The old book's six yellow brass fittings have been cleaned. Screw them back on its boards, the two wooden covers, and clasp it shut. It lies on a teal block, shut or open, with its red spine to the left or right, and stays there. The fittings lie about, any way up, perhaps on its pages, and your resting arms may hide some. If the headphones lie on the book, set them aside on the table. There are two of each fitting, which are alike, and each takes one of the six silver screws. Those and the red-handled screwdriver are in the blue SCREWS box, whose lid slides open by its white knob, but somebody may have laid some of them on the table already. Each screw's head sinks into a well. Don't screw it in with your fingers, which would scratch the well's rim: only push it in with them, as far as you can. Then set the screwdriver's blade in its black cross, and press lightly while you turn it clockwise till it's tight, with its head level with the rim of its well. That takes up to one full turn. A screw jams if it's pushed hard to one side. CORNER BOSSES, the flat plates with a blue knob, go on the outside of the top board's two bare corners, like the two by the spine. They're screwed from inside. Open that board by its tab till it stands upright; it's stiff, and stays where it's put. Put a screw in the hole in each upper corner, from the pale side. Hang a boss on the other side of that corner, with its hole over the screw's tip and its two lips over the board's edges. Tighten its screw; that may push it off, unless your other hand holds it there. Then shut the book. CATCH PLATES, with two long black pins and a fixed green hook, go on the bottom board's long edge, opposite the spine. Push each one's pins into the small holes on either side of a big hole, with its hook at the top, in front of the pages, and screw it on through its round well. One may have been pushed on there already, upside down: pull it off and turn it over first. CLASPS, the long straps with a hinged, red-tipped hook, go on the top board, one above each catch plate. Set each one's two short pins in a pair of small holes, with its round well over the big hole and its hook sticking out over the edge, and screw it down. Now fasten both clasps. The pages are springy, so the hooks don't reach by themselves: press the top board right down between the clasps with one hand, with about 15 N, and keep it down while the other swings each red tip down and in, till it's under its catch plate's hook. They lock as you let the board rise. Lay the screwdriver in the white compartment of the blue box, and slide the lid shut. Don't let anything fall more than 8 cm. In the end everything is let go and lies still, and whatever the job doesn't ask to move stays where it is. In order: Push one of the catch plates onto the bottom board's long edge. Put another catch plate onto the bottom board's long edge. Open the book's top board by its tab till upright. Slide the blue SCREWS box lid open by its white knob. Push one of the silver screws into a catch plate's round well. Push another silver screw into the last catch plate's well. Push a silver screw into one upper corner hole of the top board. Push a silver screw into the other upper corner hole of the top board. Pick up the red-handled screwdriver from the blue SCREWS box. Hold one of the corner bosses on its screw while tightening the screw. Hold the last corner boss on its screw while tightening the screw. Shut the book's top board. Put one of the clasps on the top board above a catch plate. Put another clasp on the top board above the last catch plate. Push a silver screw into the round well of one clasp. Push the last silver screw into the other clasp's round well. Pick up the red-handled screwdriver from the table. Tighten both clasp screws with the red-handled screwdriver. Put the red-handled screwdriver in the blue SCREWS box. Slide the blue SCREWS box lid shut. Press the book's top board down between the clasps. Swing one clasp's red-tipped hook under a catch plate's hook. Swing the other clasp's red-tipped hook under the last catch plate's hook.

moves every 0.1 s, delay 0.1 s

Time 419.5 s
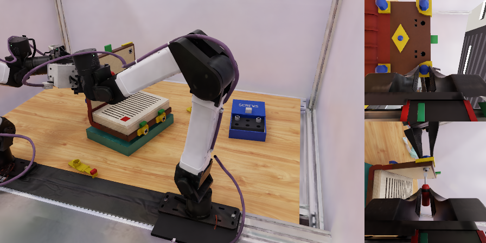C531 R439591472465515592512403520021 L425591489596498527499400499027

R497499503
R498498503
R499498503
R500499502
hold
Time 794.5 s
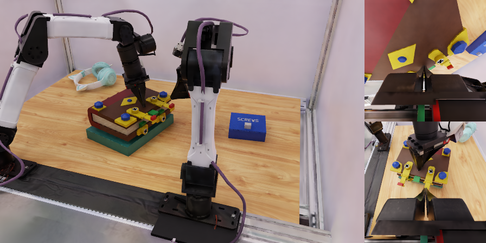C531 R491615482413537532535499594000 L469627485521598503596479517000

L474536500497499517500
L471540500497500519500
L469543499497500520500
L469543499497500520500
L468546499496500521500
L467549498496500522500
L466551497496500523500
L465554496496500524500
L464556496496501525500
L465555496496501525500
L465554497497501525500
L465554497497501525500
L464555496496500525500
L464555496496500525500
L464555496496500525500
L465554497496501525500
L465554497497501525500
R501505500 L465555496496501525500
R502510500499501501500 L464555496496501525500
R503515500498501500500 L464555496496500525500
R503521499 L464555496496501525500
R503524498 L464555496496501525500
R503524498 L465555496496501525500
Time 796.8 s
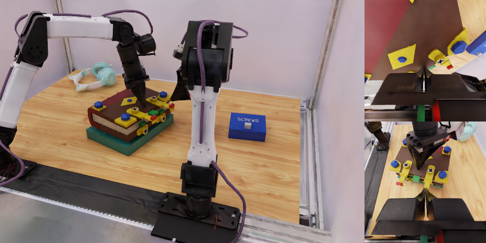C531 R491618482413537532535500594000 L469627485521598503596479518000

R502522498 L465555496496501525500
R501520499501500501500 L464555496496501525500
R496519499501499501500 L464555496496501525500
R492519500501498502500 L464555496496501525500
R490519501501498502500 L465555496496501525500
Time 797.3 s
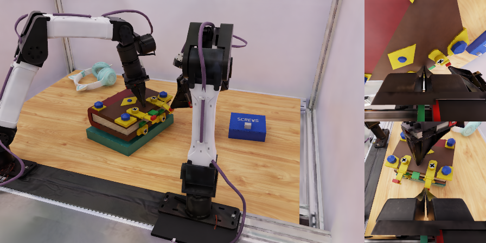C531 R491625482413538532535501594000 L469627485521598503596479518000

R490518503 L464555496496501525500
R489517503 L464555496496501525500
R489516504501499502500 L464555496496501525500
R492512502 L465555496496501525500
R492511503 L465555496496501525500
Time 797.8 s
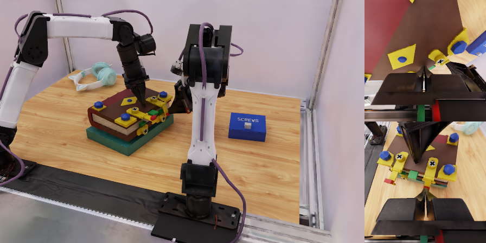C531 R488630483412537531534500594000 L469627485521598503596479518000

R493510503 L464555496496501525500
R492511503 L464555496496501525500
R493511501 L464555496496501525500
R494510501500500501500 L465555496496501525500
R494509503501500500500 L465555496496501525500
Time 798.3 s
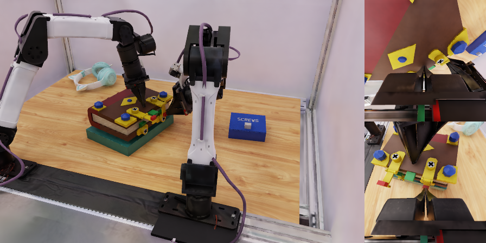C531 R487632485412536532534499594000 L469627485521598503596479518000

R494509504 L464555496496501525500
R495508503 L464555496496501525500
R495508502 L464555496496501525500
R496508502 L464555496496501525500
R495508502 L465555496496501525500
